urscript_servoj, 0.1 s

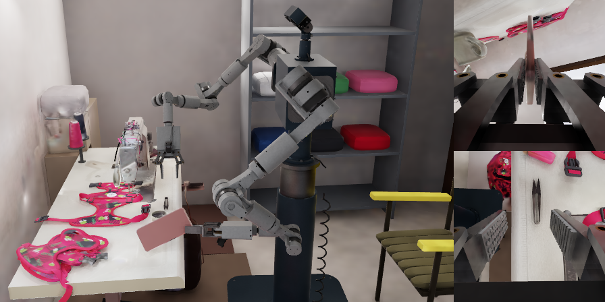R joints -53 77 69 -86 64 85 -50, 497 -87 98, -3 50 -87, 100 6 0, 50. L joints 41 83 62 -100 22 137 34, 401 330 88, 100 -9 -1, 9 94 32, 10. Torso joints 103. Base. Camera 336 1683 846, -4 -94 -34, -100 4 0
servoj([-0.9207, 1.3454, 1.2012, -1.4981, 1.1226, 1.4915, -0.8768]) # right
rq_move(98) # right
servoj([0.7087, 1.4552, 1.0813, -1.7525, 0.3919, 2.3963, 0.5874]) # left
rq_move(223) # left
set_torso([0.103])
set_base([0.000, 0.000, 0.0000])

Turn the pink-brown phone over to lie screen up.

rq_move(96) # right
servoj([0.6970, 1.4793, 1.1023, -1.7457, 0.3289, 2.4034, 0.6880]) # left
rq_move(255) # left
set_base([0.000, 0.000, -0.0001])
